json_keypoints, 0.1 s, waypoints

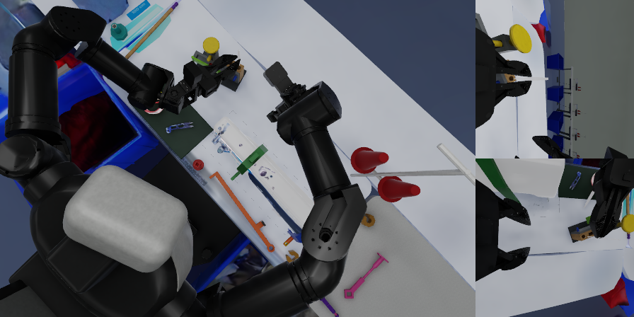R 526 -9 170, 8 24 -97, 99 -9 6, 61. L 531 201 186, 96 -9 -26, -9 -100 0, 9. Camera 263 -78 1104, 5 5 -100, 71 -70 0
{"right": {"points": [515.7, -38.7, 285.5, 485.5, -5.9, 167.0, 565.8, -13.0, 172.1]}, "left": {"points": [415.4, 211.0, 216.3, 529.6, 186.3, 185.6, 532.2, 215.2, 185.6]}}

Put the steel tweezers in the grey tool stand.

{"right": {"points": [515.9, -38.6, 285.7, 485.0, -5.8, 167.1, 566.9, -13.2, 172.3]}, "left": {"points": [415.1, 210.7, 199.7, 529.6, 190.2, 168.8, 531.5, 210.1, 168.9]}}
